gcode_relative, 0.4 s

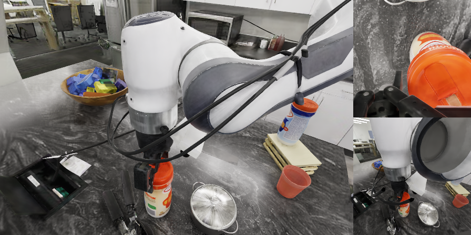R 556 375 143, -3 -2 -100, -23 97 -1, 88. Camera 383 597 526, 41 -70 -59, -84 -54 6

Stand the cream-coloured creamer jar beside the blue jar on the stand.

G91 G1 X0.6 Y0.4 Z1.5 A-0.6 B1.1 C0.1 S60.1
